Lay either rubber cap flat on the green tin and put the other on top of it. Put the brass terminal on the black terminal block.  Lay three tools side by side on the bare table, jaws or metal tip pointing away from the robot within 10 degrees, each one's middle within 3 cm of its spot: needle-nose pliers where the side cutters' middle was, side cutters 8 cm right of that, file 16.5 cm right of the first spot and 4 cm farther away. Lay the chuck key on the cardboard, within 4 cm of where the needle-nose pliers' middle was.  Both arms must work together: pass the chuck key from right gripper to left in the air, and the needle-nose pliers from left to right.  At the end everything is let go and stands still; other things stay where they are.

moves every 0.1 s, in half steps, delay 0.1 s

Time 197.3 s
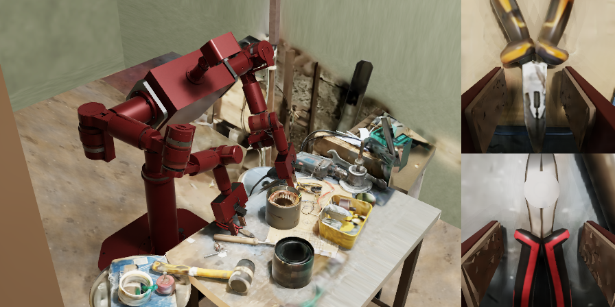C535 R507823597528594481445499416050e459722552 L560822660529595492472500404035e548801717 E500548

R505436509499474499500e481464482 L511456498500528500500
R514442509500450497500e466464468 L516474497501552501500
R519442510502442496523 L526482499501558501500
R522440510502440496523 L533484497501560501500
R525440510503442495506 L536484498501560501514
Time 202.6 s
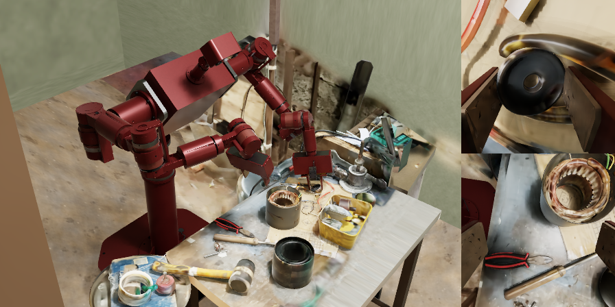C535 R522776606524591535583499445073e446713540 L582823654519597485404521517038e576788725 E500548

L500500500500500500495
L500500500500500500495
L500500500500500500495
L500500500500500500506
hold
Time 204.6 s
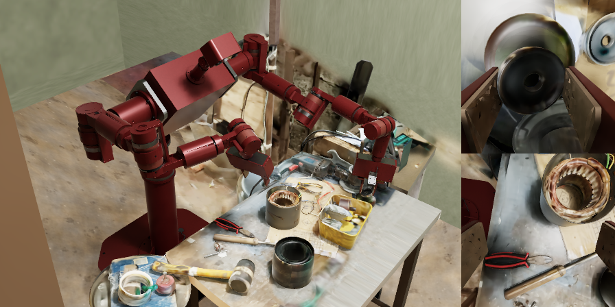C535 R522776606524591535583499444073e446713540 L625815638490599498403490522038e579740686 E500548

L502498496
L502498496
Le496506501
Le493512501
Le490510498
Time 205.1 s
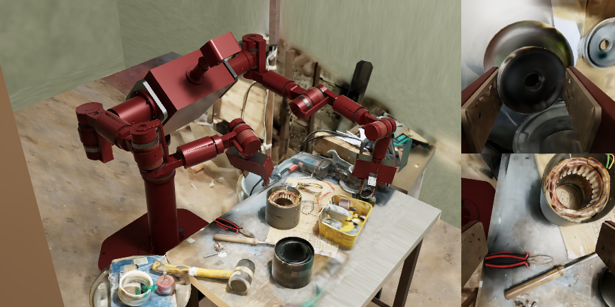C535 R522776606524591535583499444073e446713540 L625816637489599499403489523038e580737684 E500548

L500494497e486506496
L501494499e483506496
L501496499e482504495
Le482504495
Le479504495
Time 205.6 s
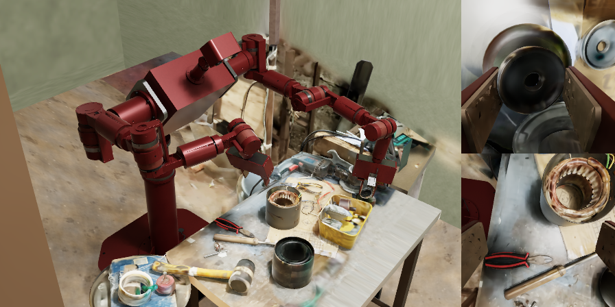C535 R522776606524591535583499444073e446713540 L625815636488599500403489523038e581738685 E500548

Le479504495
Le478502493
Le478502493
Le478502493
Le478500493
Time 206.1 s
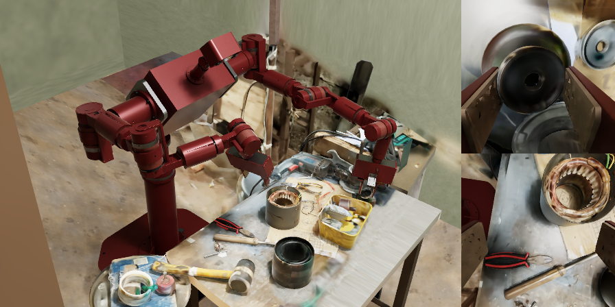C535 R522776606524591535583499444073e446713540 L624815636488599500403489523038e581739685 E500548

Le476500495
Le476500495
L501514501493498495500e481586506
L501530501488496492500e471630515
L494542508494498497500
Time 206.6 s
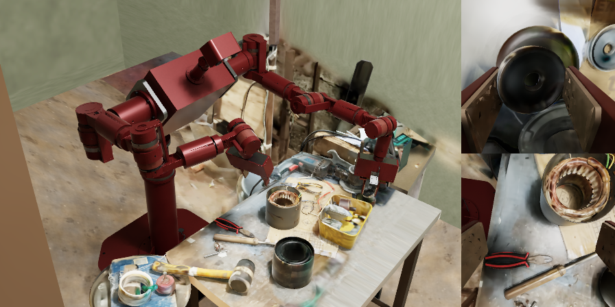C535 R522776606524591535583499444073e446713540 L626815636491599495403492521038e580746686 E500548

L496526501
L499508499500500500514
L499502501500500500513
hold
hold
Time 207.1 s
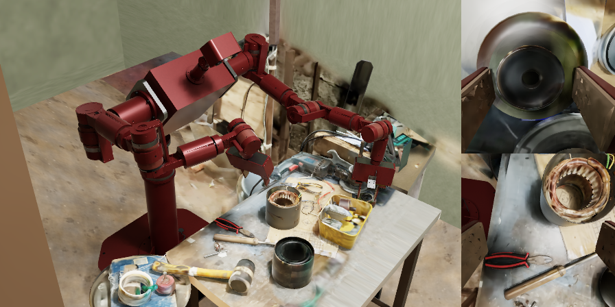C535 R522776606524591535583499444073e446713540 L626820637492599494402493521052e578755687 E500548

hold
hold
L493474501499498501500
L487448506499496499500
L457460515495472494500
L427482523489450491500
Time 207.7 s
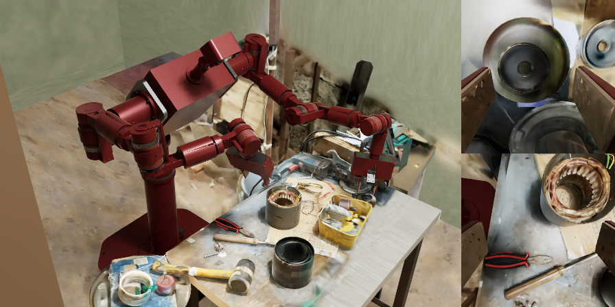C535 R522776606524591535583499444073e446713540 L623813638494599492401495515052e574759688 E500548

L406500530489446491495
L401502530489444491495e408604524
L399500532488442489491e409588531
L401500533488444489491
L399500532488444489493
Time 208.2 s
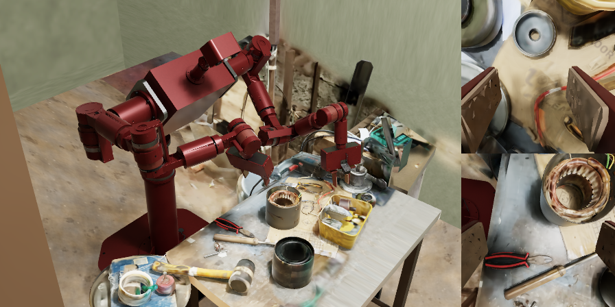C535 R522776606524591535583499445073e446713540 L600810646511598482408503461042e551786692 E500548

L401500530489442491495
L402500532489442491500e439548549
L403498533488444489500
L402498534488444489500
L403498533488444489500e453524537
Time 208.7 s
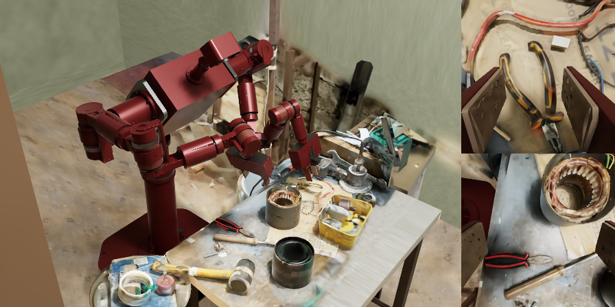C535 R522776606524591535583499445073e446713540 L574809654532593483444504417037e530798701 E500548

L419498527492454491500e467514527
L435498523495464494500
L467500514497480497500
L490502504
hold
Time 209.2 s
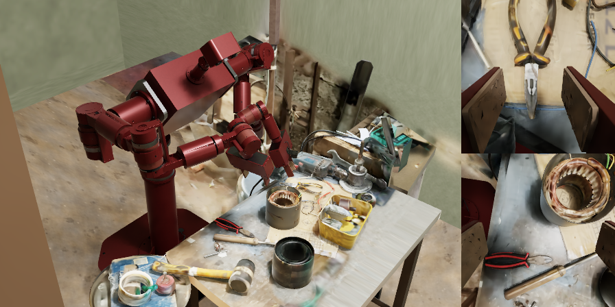C535 R522776606524591535583499445073e446713540 L558808659542590490474501403037e521801707 E500548

hold
L501524501499504499500
L503550506
L504556507500504500500
L504550504500506500500e531520550
L506538503e542514538
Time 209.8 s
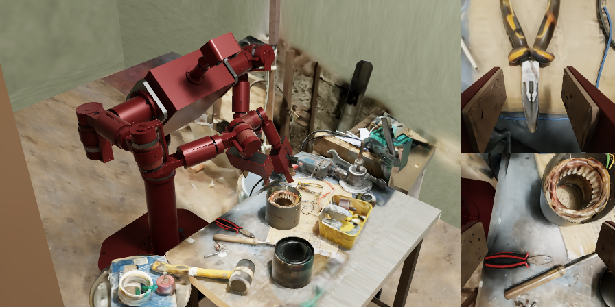C535 R522776606524591535583499445073e446713540 L559817660542590487472500404037e520805714 E500548

L510526502
L510520499
L510520499
L504514499501500499464e524502508
L500504500501500499464e522500504
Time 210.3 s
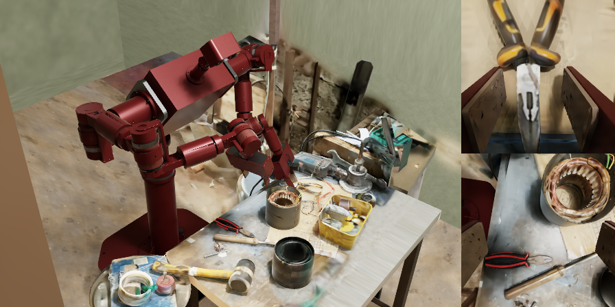C535 R522776606524591535583499445073e446713540 L560823659542590487471500404026e525807720 E500548

L501500501500502500485
L501500501500500500485
L501500501500500500485
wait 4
L499470499
L496440496500504500490
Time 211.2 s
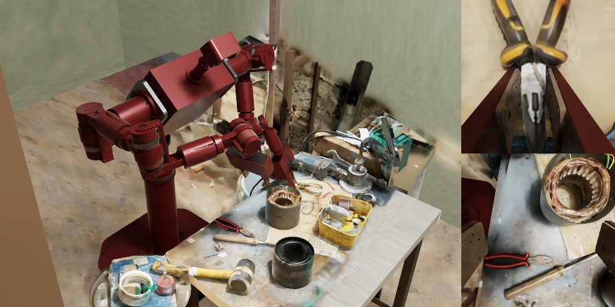C535 R522776606524591535583499445073e446713540 L561823660542590488471500404016e529807720 E500548

L494430487500532500490
L491432481500556500490e552480472
L488432481500562500490e560476471
L488432481500564500490
L486436475499564501490
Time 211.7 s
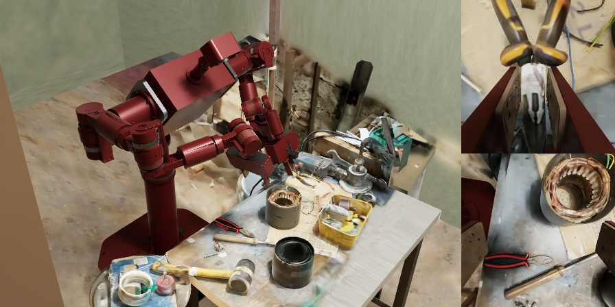C535 R522776606524591535583499445073e446713540 L558805656533590472435501424016e538801710 E500548

L482442471499564501490
L475454466500564500490
L471462462500564500490
L466476453499564501490e553470487
L462484448499564501490e561470496
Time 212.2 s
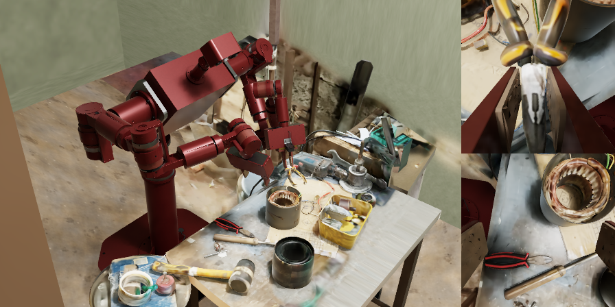C535 R522776606524591535583499445073e446713540 L552793648511590459403500476016e548794702 E500548

L462492448501564499490
L458496444500564500490
L458492444500564500490e542462484
L458486444501564501490e548450478
L467484454501554501490
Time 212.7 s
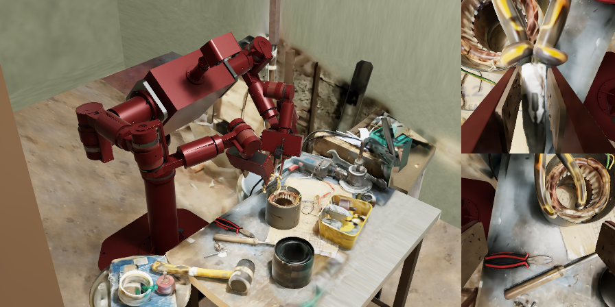C535 R522776606524591535583499445073e446713540 L540791633484590460407500537016e559786698 E500548

L474482465500542500490
L485488481500522500490
L495496494e514488501
Le514494506
hold
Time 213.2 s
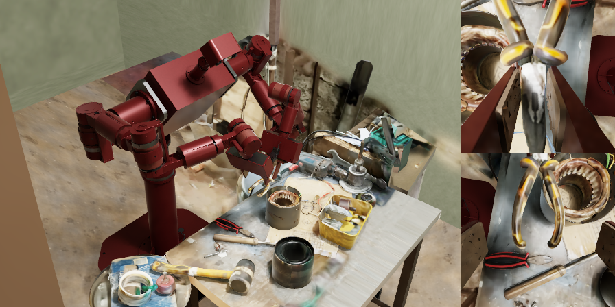C535 R522776606524591535583499444073e446713540 L535788626475591466420500559016e563778694 E500548

hold
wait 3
R502526509
R508550517
R509554519
R508548517503500500500
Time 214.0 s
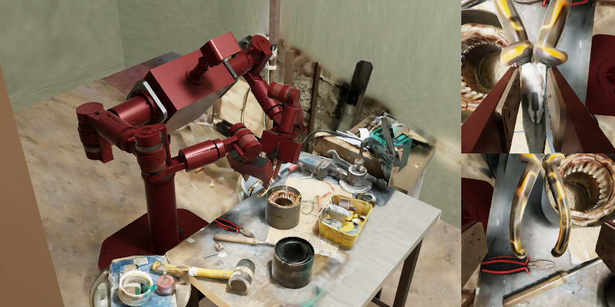C535 R523783609524591535583500445073e448716541 L535789626475591466420500559016e564778694 E500548

R508540515
R508536515
R505520509500498500460
R501506501500500500460
R500500500500500500460
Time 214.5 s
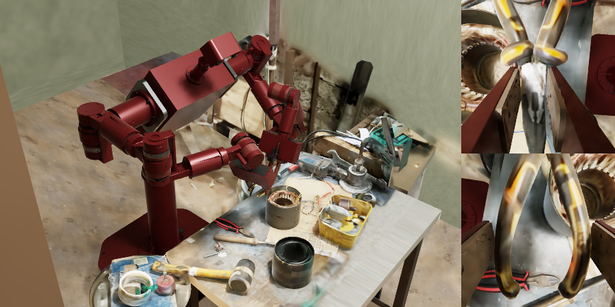C535 R524790612524590536583500445061e450721542 L535789627475591467420499560016e564778694 E500548

R500500500500500500460
R500500500500500500460
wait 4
L500500500500500500528
L500500500499500501528
L500500500500500500513
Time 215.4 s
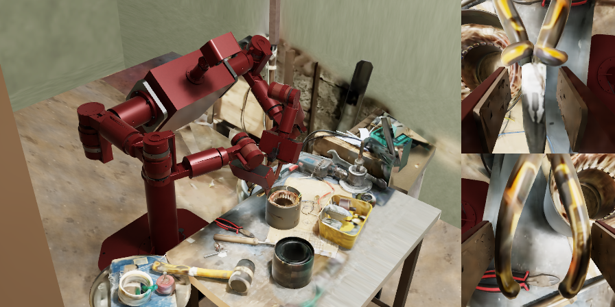C535 R524790611523590536583500445061e450721542 L535788627475591466420500560037e564778694 E500548

hold
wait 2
R483508478 L504482507
R466516453 L509466513
R472516466500524500490 L513458515
R484514491499548501490 L512456516e538464501
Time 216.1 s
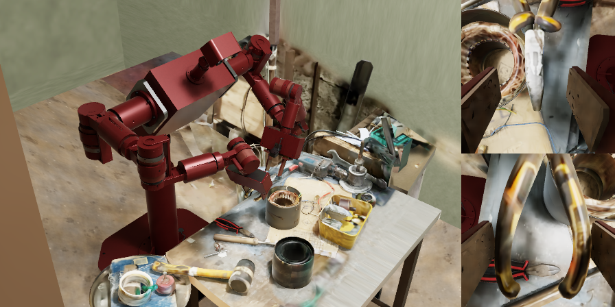C535 R520793606525590535581500441061e447721539 L537784629475591466419500559044e566776694 E500548

R488512505499556501490 L519472515500492500500e542470511
R492510510500560500490 L529488514503482500500
R492508512499560499490 L539514516507466499485
R491506514497560500490 L549532518510454499485
R489504515497558500490 L553540520511450501495
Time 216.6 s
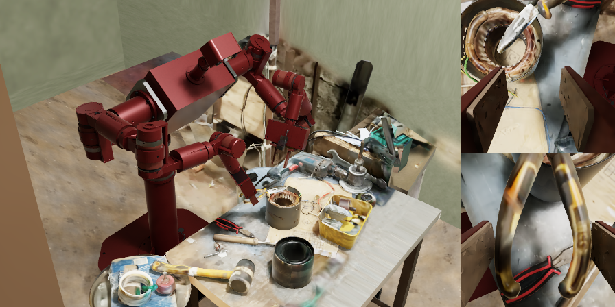C535 R517796607538591516535502406061e447712541 L544780632481591465410497543032e572772695 E500548

R488502516497558500490 L554542518511450501500e511520533
R488500516497560500490 L554544518511450501500e510518532
R489498518499560501490 L556542520510448499500
R489500518499560501490 L554542521510448499500
R489504518499560501490e547494570 L554542521511450501500
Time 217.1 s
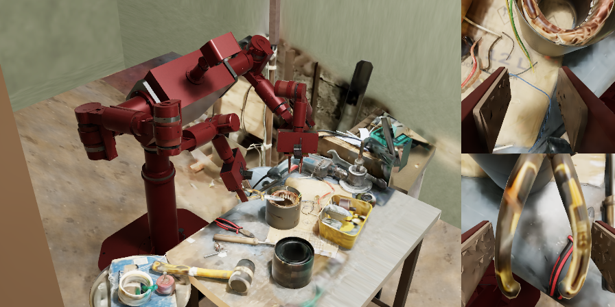C535 R513796611539592492476501403061e458706555 L558791637496595468400495495030e573778702 E500548

R485514522499552501490 L553542520511448501500
R482524527499546501490 L553542520511448501500
R475564536499524501490 L553542520511450501500
R469600544e535590539 L553542520511450501500
R475594536e526598523 L544534516510460499500
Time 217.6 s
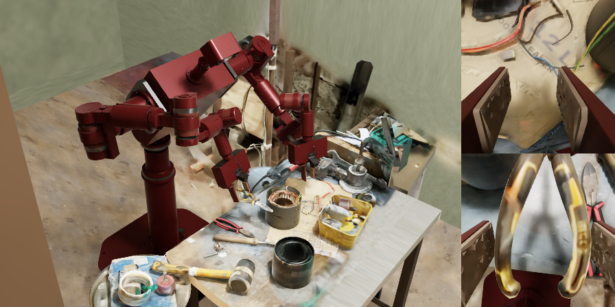C535 R509806618533591476441500419061e469711571 L572802642508598480415497448030e572782706 E500548

R483580526 L533526513507468499500
R492542512 L517514507503482500500
R497510506e500520500 L504504502
Re499512496
hold
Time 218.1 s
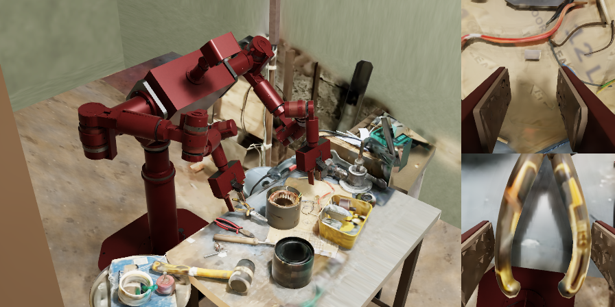C535 R506819623533591476442500419061e472725575 L578807644511598486426499433030e571783707 E500548

hold
hold
R500508500 L504526499500504500500
R500518500 L507552496503506500500
R499520499e495544491 L507558499503506500500
R499518499e494554487 L506554497
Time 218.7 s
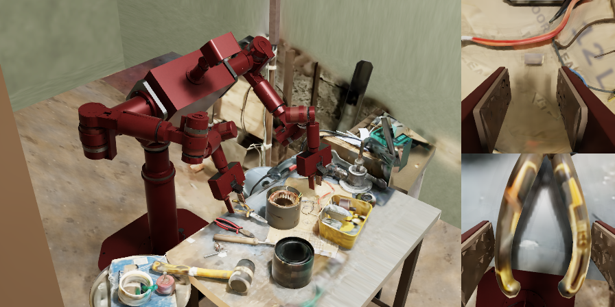C535 R506821623533591476442500419061e472728574 L579814644511598487424500435030e571785710 E500548

R499514499 L504542499
R500510500 L504530499
R500508500e495534494 L503524497
R500508500e490542492 L503522497
R499506501500502500514 L501514499500502500470
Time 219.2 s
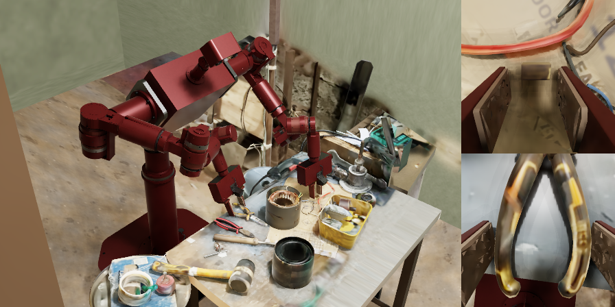C535 R506824622533591476442500419061e470737572 L580824643511599487423500436030e570788713 E500548

R499502501500500500511 L500504500500502500470
R500500500500500500506 L500500500500500500483
L500500500501500501483
L500500500500500500483
hold
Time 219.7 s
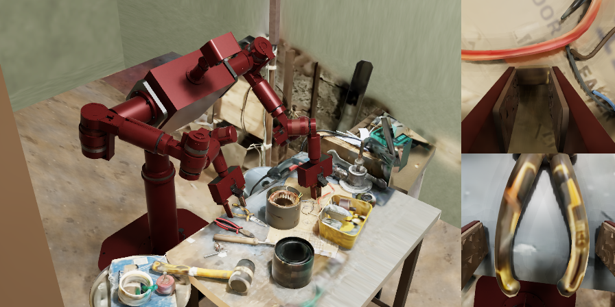C535 R506825622533591476441499419073e470739572 L580824643511598487423500436018e570788714 E500548

hold
hold
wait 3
R490470492500496500500 L500486500
R479442486500490500500 L500474500497500497490
R465452440500470497500 L508468490493500495490
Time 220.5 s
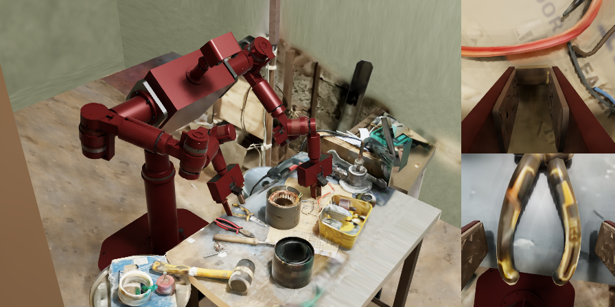C535 R504821622533591477443500418072e468736568 L580823643512598487423501436018e570788714 E500548

R453472400500450497500e417454360 L512464481492500494490
R449480380499446499460e384446346 L523470466491500492490
R448482378500448497460 L533478452491500492490
R446480376500448497483 L533486452492500494490
R446480376500448497494 L530490455493500493490
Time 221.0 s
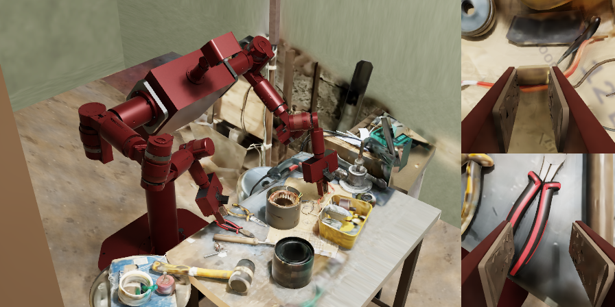C535 R492813596542591495489500401034e443721537 L587816637517596480424500435018e572784712 E500548

R446480379502450496500 L522504470
R446480379502452496500e321420464 L511516482
R455482395503460497500e360442488 L503512492
R463482407503464497500e379482493 L500502497
R479488444501480499500e427500496
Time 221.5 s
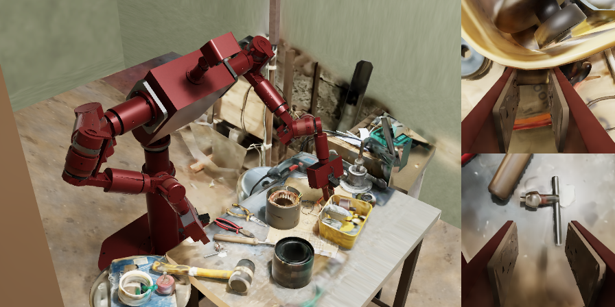C535 R478810569540590515536500407030e401706523 L590817630520595477424501435018e573782709 E500548

R493494474e469502498
R500498494
hold
hold
R510524505500502500500 L501510501
R518548511500504500500 L503518500497500500490
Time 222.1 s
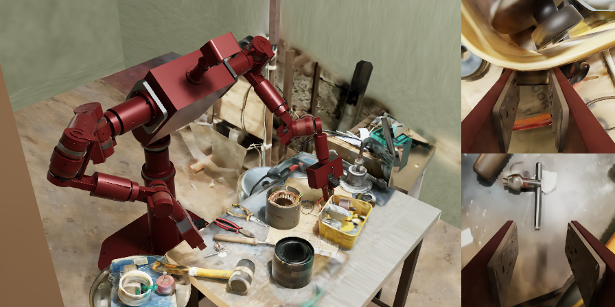C535 R477809563540590517540500408030e394706522 L590817630520595477423501436018e573783709 E500548

R519554515 L501520501
R519552515500502500500 L501518501
R515540511 L501512501
R510526508 L501510501
R508522506 L501510501
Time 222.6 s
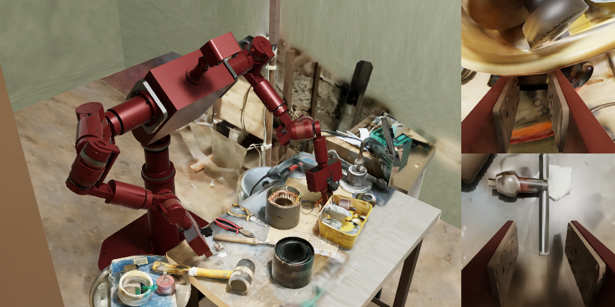C535 R481821566540590517538500407030e405712522 L590821629519595476423499436018e572784710 E500548

R510522505 L501508501
R506512503500500500469 L501504501500500500514
R501504501500500500469 L501502501500500500509
R501500501500500500492
R500500500500500500492
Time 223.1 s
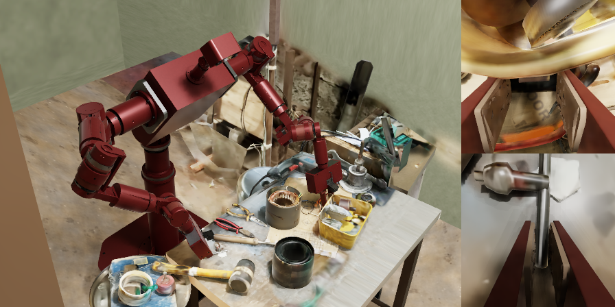C535 R482824567540590516538500407008e407714522 L590822629519595476423499436028e572785711 E500548

R500500500500500500492
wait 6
R504478502 L496480504
R506458503 L491458511
R526448514500492497492 L483448508500508500500
R544446525502482496492 L474448504497514500500
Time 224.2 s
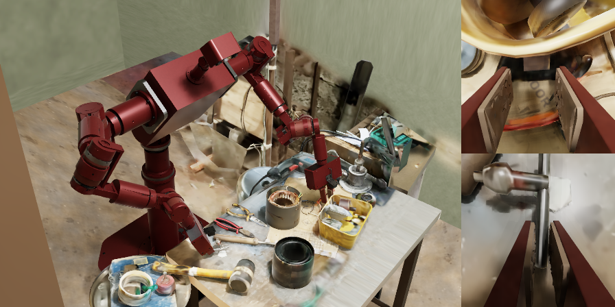C535 R484819568540590517539500408008e408712522 L589818631520595476422500437027e572784710 E500548

R559450536504478496492 L450438499492532500540
R567454542504478496492 L430428494489548499540
R570454545503478497492 L419428487489554499516
R569454543503476497492 L412430480489558499500
R569454543504476496492 L407436471487558501500
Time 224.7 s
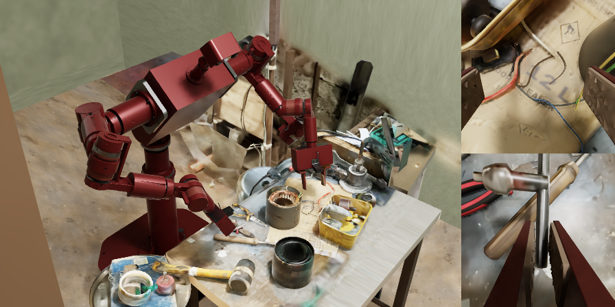C535 R500806578539588527557500418008e417711525 L573800629508593463404497471067e574781708 E500548

R567456545504476496492 L403442467487556501500
R567456545503476497492 L401446465489556499500e484480458
R567456545504476499492 L401446462489558499500e483474454
R567456545506476497492 L405440457487558501500
R566458543504476496492 L412434453487556501500
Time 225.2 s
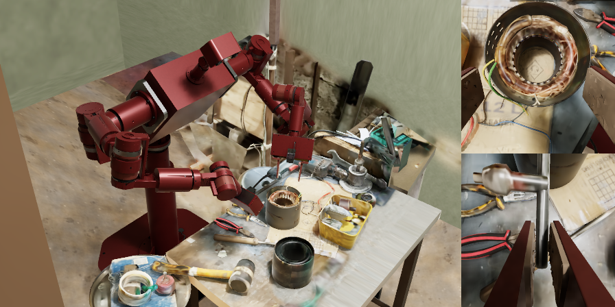C535 R520793590533585540576500435008e432714531 L545784619483587455405498531067e572773697 E500548

R552466537503482497493 L433442458490546501500
R540472529501486499493 L451450463492538500500
R521486514501492499493 L476472479494520500500e512464486
R505496506 L492492494e514482501
hold
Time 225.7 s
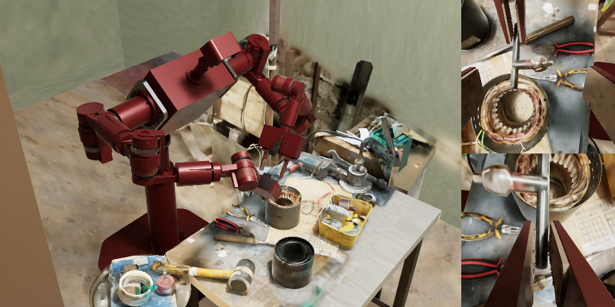C535 R529787596530584545583500444008e442716536 L534773611470584455417500556067e571765689 E500548

hold
hold
L496520490
L491542481501504499500
L490546480
L488540481
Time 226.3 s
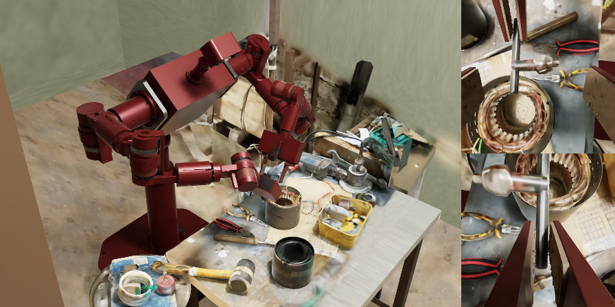C535 R529787596530584545583500444008e442716536 L533779609470585456418500557067e571766690 E500548

L488534484e507500507
L489528485e511496506
L496514493500500500460
L499504499501500501460
L500500500500500500460
